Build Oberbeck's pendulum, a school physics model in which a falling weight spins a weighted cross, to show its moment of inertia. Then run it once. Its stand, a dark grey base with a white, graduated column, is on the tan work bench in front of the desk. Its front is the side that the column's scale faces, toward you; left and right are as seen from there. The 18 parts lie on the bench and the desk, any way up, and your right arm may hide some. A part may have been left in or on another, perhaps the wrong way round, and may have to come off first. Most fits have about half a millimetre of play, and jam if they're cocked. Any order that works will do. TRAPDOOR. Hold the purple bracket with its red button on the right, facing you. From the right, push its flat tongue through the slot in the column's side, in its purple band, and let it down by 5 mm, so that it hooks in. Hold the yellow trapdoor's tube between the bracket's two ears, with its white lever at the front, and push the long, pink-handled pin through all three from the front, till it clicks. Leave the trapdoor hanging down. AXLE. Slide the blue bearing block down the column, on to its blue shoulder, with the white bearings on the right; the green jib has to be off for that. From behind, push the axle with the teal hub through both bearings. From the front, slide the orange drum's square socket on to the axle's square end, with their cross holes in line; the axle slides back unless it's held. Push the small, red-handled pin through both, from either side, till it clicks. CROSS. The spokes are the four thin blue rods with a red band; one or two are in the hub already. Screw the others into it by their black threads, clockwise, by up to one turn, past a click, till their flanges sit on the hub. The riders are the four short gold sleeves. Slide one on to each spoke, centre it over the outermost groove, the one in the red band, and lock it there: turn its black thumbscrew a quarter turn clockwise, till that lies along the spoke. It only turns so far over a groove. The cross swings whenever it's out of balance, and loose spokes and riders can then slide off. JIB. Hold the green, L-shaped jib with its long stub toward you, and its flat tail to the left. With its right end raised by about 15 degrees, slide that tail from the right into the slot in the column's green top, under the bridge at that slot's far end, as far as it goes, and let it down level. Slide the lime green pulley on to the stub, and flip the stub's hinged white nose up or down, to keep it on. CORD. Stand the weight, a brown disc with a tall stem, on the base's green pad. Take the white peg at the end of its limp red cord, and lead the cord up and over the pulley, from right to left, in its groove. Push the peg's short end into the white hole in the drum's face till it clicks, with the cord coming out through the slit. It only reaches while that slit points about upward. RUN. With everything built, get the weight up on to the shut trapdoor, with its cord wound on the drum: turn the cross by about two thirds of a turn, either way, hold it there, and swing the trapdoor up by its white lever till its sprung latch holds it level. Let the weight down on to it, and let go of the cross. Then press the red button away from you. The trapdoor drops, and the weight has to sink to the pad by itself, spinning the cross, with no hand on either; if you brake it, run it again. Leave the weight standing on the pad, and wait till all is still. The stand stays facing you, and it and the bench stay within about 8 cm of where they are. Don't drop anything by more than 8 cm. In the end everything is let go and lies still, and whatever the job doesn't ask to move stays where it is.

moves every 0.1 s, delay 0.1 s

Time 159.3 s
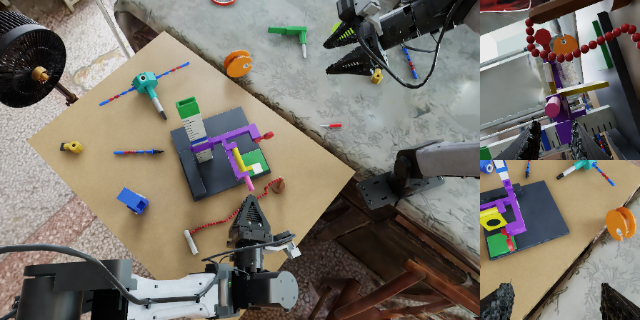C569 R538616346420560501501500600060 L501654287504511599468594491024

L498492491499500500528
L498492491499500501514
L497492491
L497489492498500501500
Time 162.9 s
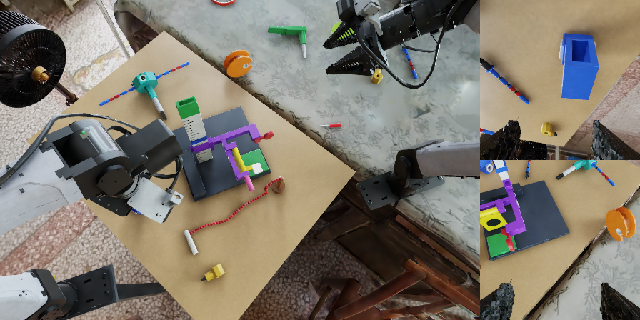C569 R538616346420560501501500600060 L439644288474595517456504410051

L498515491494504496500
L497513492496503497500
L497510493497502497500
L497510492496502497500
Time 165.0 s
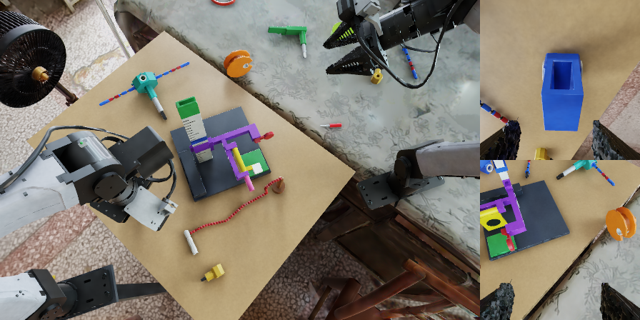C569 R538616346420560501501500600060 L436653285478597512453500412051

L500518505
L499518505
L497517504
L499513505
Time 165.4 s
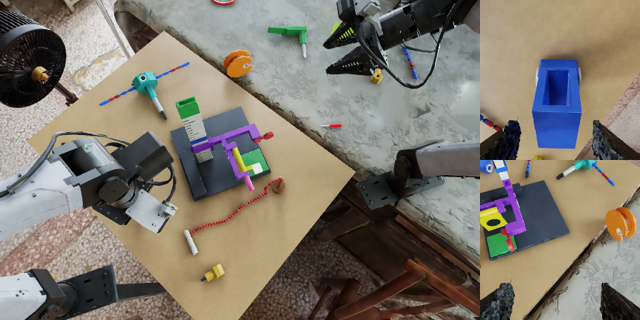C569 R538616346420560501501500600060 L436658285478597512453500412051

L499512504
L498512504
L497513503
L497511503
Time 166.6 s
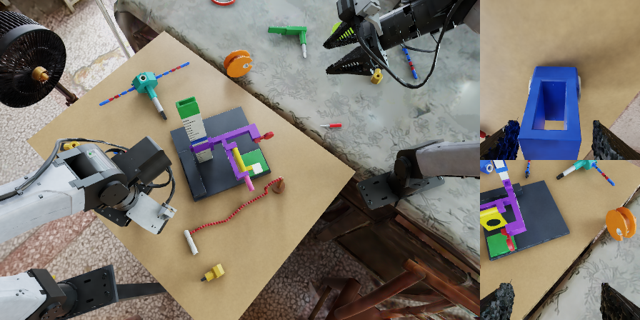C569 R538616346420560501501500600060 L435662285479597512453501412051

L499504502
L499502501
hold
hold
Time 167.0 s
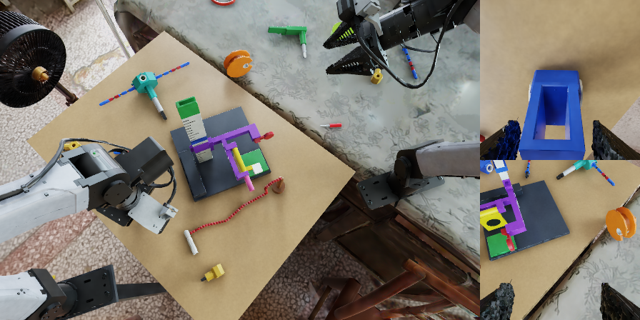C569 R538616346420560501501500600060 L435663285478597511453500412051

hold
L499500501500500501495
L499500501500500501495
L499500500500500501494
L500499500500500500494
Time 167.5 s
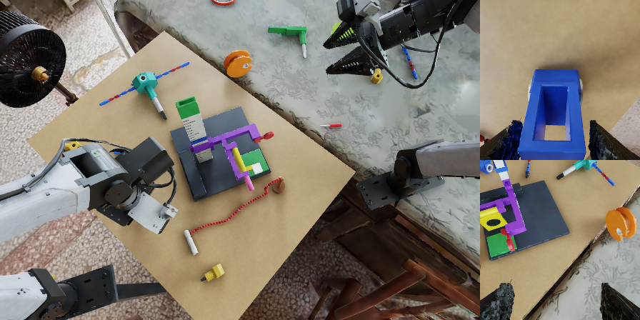C569 R538616346420560501501500600060 L434663285478597511453500412046

L500499500500500500494
L500499500500500500494
L500499500500500500494
L500499500500500500494
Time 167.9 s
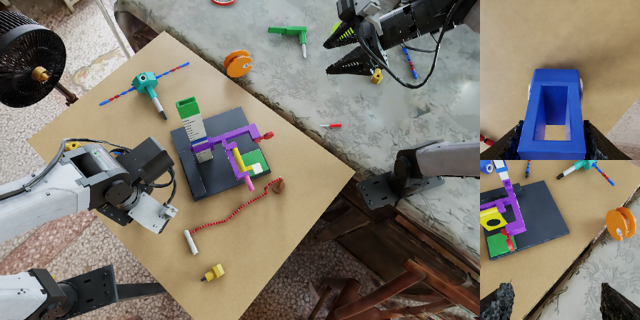C569 R538616346420560501501500600060 L434663285478597512453500412036

L500499500500500500494
L500499500500500500494
L500499500500500500494
L500499500500500500494
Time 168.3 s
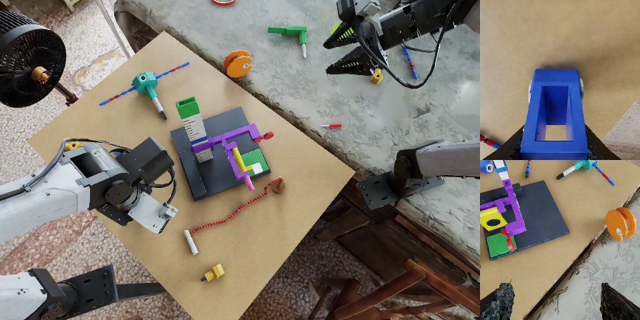C569 R538616346420560501501500600060 L434663285477597512453500412030

L500499500500500500495
L500499500500500500495
L500499500500500500507
hold
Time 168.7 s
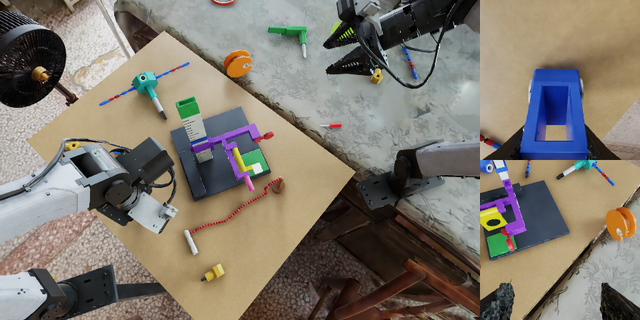C569 R538616346420560501501500600060 L434663285477597512453500412030

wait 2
L499489499
L498479498
L499470495498499499500
L500464492497498497500
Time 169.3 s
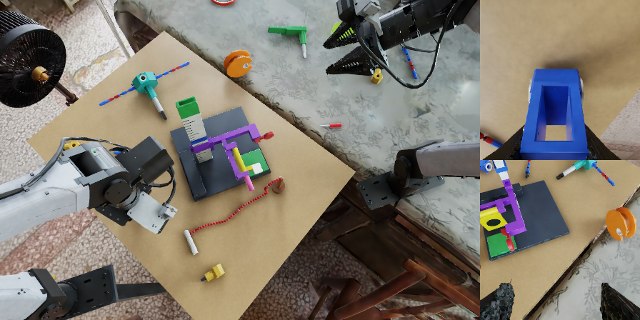C569 R538616346420560501501500600060 L434660285477597511453498412030

L507456496499496492500
L513450501500493487500
L515459504500491485500
L515472503499490485500
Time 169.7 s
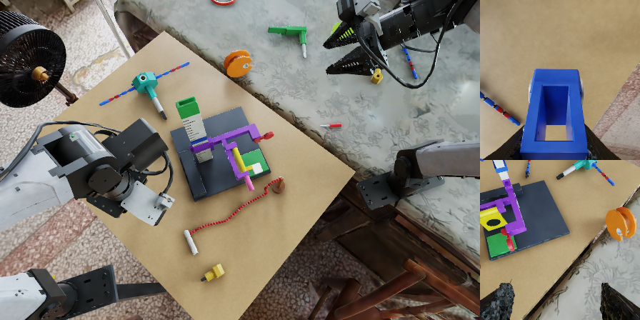C569 R538616346420560501501500600060 L438647289484598514456505410030

L513484500498490485500
L515487501498490485500
L520484509499488481500
L525482515500485477500
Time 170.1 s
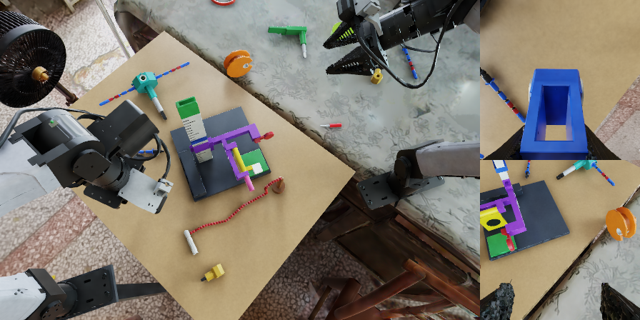C569 R538616346420560501501500600060 L439644290492599511464507407030

L527482520500484474500
L530483523500484472500
L533481527502485471500
L535479530503485469500
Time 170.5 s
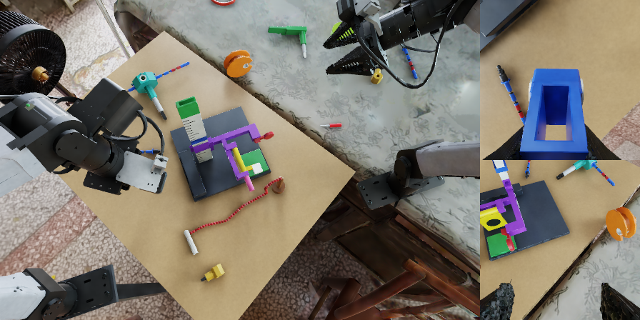C569 R538616346420560501501500600060 L442641295507599510482511402030

L534477533503486469500
L533475535504486469500
L531473535505488470500
L529473533505490472500
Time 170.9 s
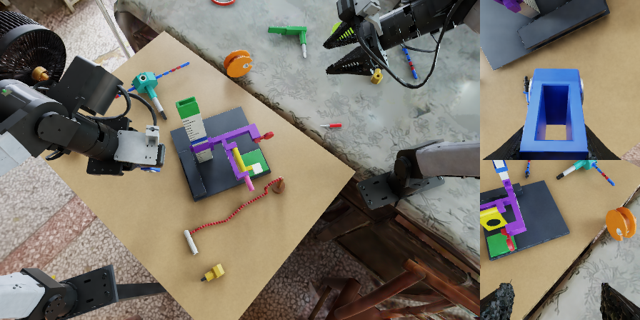C569 R538616346420560501501500600060 L446637303526596514499515401030

L528471531505491473500
L527468531506492473500
L527462532508493471500
L526457533509493470500
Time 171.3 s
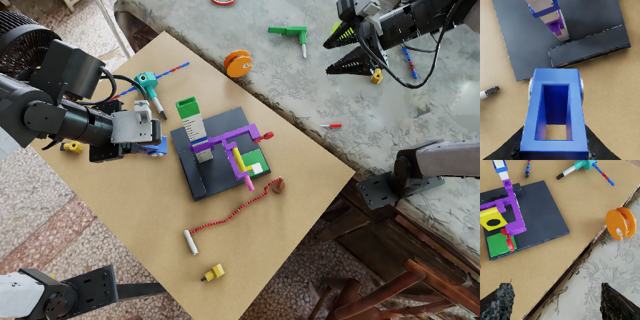C569 R538616346420560501501500600060 L449633310540590519512516402030

L525455532510493470500
L524453530510494470500
L524452528510495470500
L524450526510495469500
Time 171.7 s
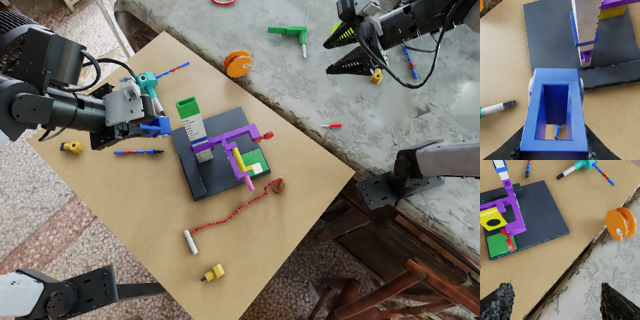C569 R538616346420560501501500600060 L450628316551582525523515404030

L528443524511497467500
L531437521512498465500
L532433514512499465500
L531430509512500465500
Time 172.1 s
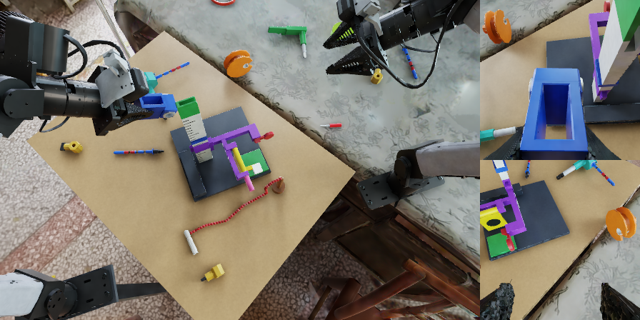C569 R538616346420560501501500600060 L456619323567566534535512407030

L531434500511502468500
L531438495510503470500
L531445489509504474500
L531449486508506477500
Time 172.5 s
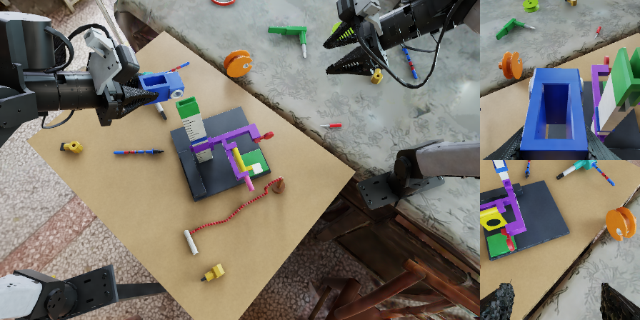C569 R538616346420560501501500600060 L460609324577550540542507410030

L531452483509507479500
L528453483509507480500
L524456484508506481500
L522457486508506482500
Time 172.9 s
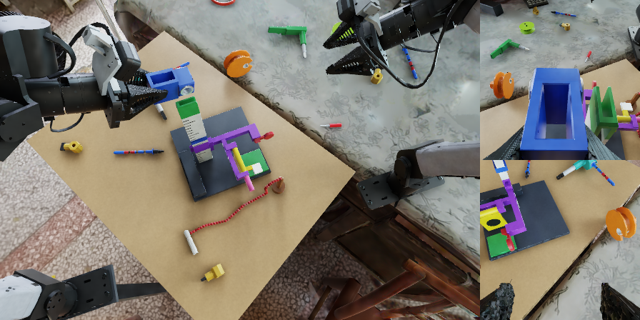C569 R538616346420560501501500600060 L466604321582542539542502409030

L523457484508507481500
L523458482508507481500
L522459481509507482500
L518464484509507485500
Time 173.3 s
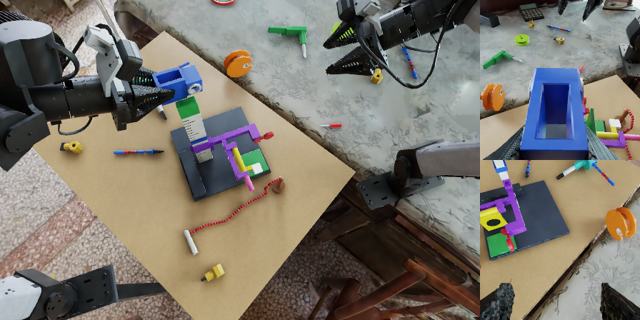C569 R538616346420560501501500600060 L470601320585535539542497409030

L514470486509507487500
L512476488508507489500
L511478489508506489500
L511481489508506490500
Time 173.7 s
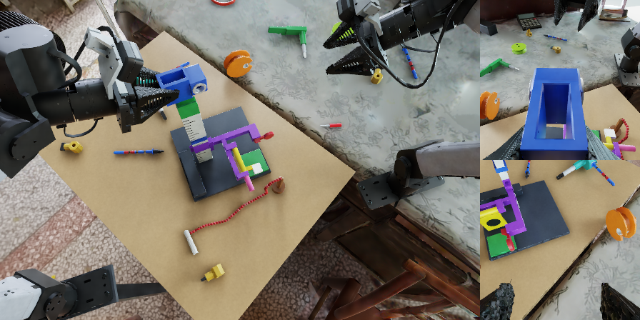C569 R538616346420560501501500600060 L472601319587531539542496409030

L511484489507506491500
L510485488506506492500
L510484488506506493500
L509484488505506493500
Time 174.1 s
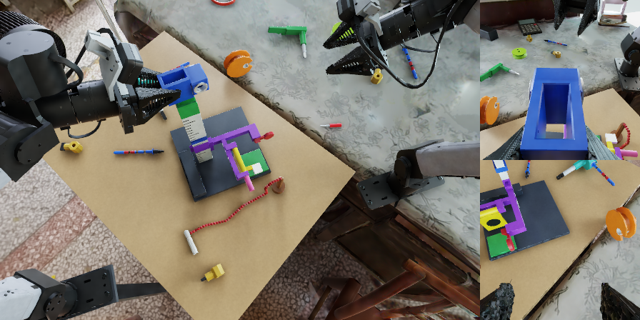C569 R538616346420560501501500600060 L472601319588528539542497409030

L509484488505506494500
L509484488505506494500
L509484488505506494500
L507484489505505494500
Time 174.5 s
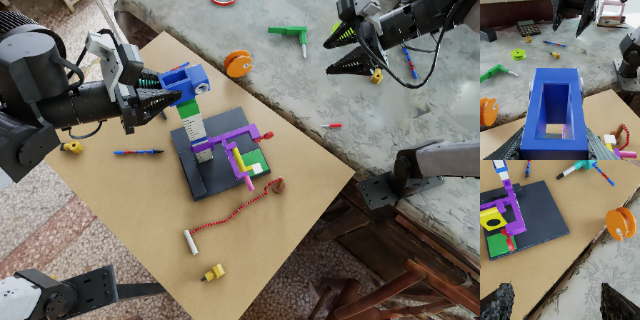C569 R538616346420560501501500600060 L473601318589527538540496408030

L505485493505504495500
L502484498506502496500
L501486500505501497500
L500490501504500498500
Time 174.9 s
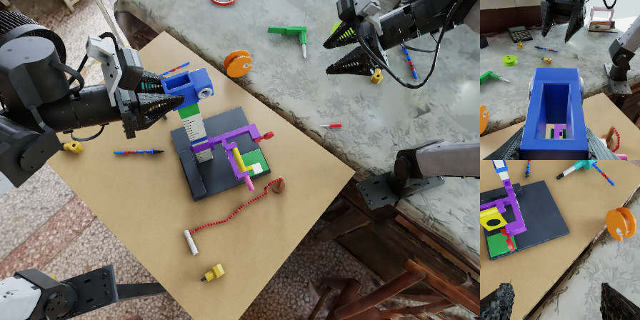C569 R538616346420560501501500600060 L474599316591524535537496407030

L500493501
L500496502
L500499502
hold
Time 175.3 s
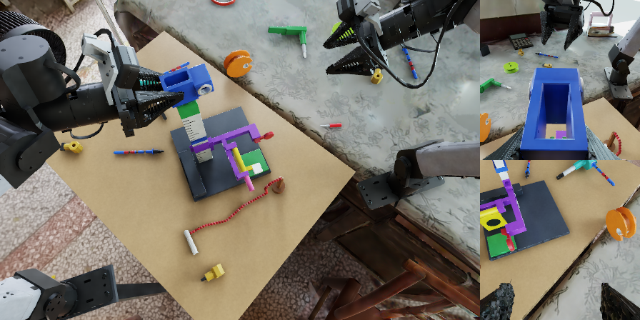C569 R538616346420560501501500600060 L475597316591521535536498407030

hold
L500502501499499501500
L500505501499499502500
L500508501498499503500
L501512501498499504500
L500511501498499504500
L500511501497499504500
L499511502497499504500
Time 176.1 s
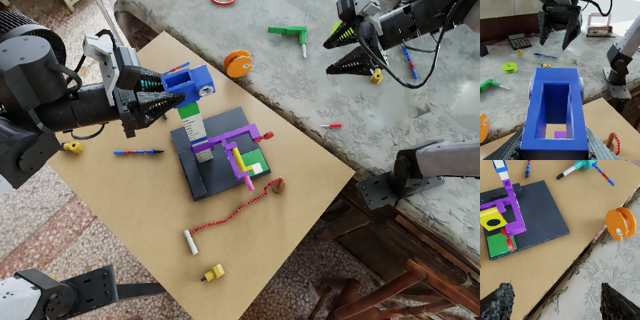C569 R538616346420560501501500600060 L475597315591521535536498407030

L498511502497499504500
L499511502498498504500
L499510503498498503500
L499509503498498503500
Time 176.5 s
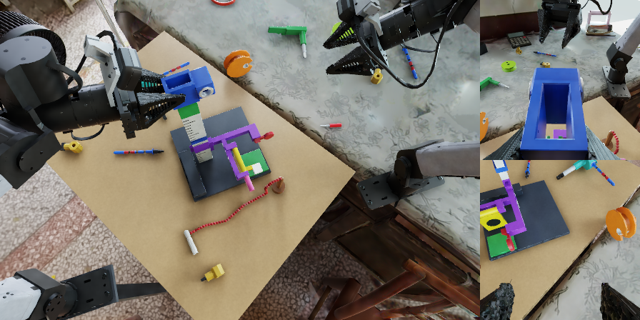C569 R538616346420560501501500600060 L475598315591523534536498407030

L499508503499499503500
L499506503
L500504503
L500502503
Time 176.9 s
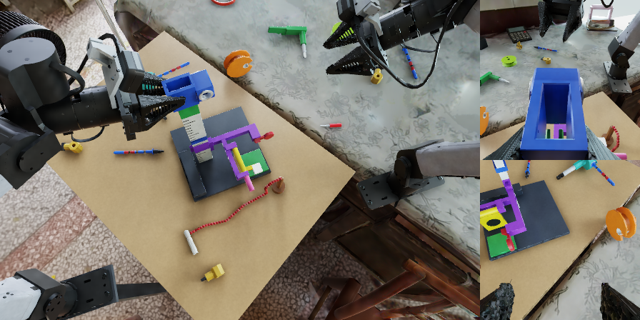C569 R538616346420560501501500600060 L475600315590525535536498407030

L500500503
L500499502
L500498502
L500497501
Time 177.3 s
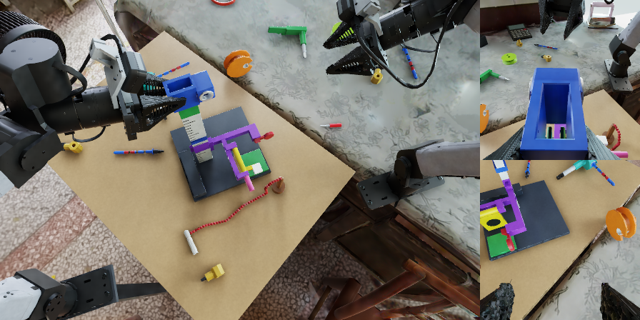C569 R538616346420560501501500600060 L475601316590526535537498407030

L500498501
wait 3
L500501500
L500504499500500499500
L500504499
L500504499
L500504499
L500504499
L500504499
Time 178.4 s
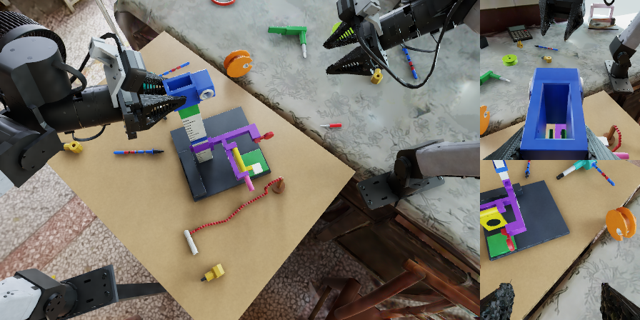C569 R538616346420560501501500600060 L475600316590525535537498407030

L500504499
L500503499
hold
hold
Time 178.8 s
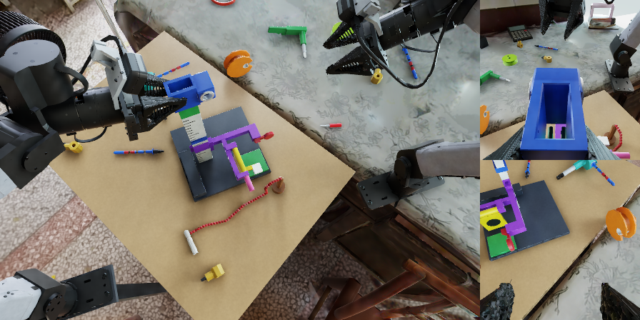C569 R538616346420560501501500600060 L475601316590525535537498407030

hold
hold
L500502498498500500500
L499504498
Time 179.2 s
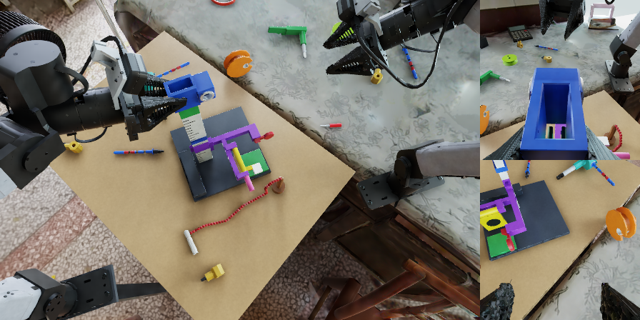C569 R538616346420560501501500600060 L475601316590525535537498407030

L499506498497500501500
L499508498497500502500
L499505498
L499506499
